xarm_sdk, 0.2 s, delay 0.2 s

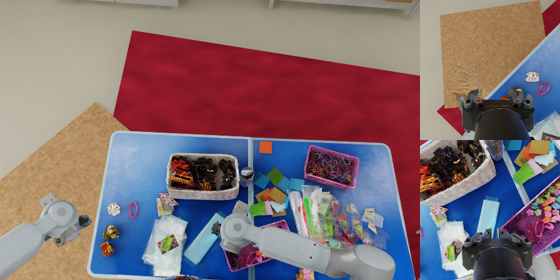R 332 -73 108, 15 12 -98, -36 -92 -17, 16. L 283 414 166, 6 16 -98, 73 -68 -7, 80. Camera 50 -28 1434, 44 1 -90, 8 -100 2
right.set_servo_cartesian([331.7, -72.6, 108.3, -170.4, -5.3, -22.1])
right.set_gripper_position(131)
left.set_servo_cartesian([283.0, 413.9, 166.3, -176.0, -9.3, 46.2])
left.set_gripper_position(671)

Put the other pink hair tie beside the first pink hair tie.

right.set_servo_cartesian([296.6, -177.2, 96.4, -176.7, -1.1, -35.2])
right.set_gripper_position(135)
left.set_servo_cartesian([282.9, 413.9, 166.2, -176.0, -9.2, 46.2])
left.set_gripper_position(674)
